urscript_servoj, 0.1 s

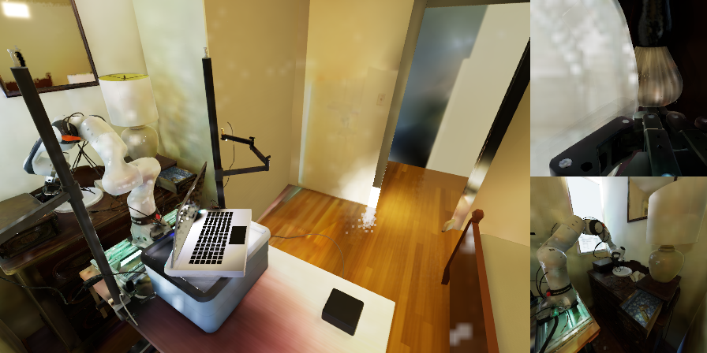R joints 6 44 6 -98 43 145 -22, 674 207 23, 9 48 -87, 2 87 48, 0. Camera -1014 479 856, 49 -73 -47, -83 -55 0
servoj([0.1124, 0.7636, 0.0974, -1.7091, 0.7465, 2.5271, -0.3794])
rq_move(254)

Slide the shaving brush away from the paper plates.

servoj([0.1013, 0.6320, 0.1339, -1.9294, 0.8100, 2.6320, -0.4665])
rq_move(255)
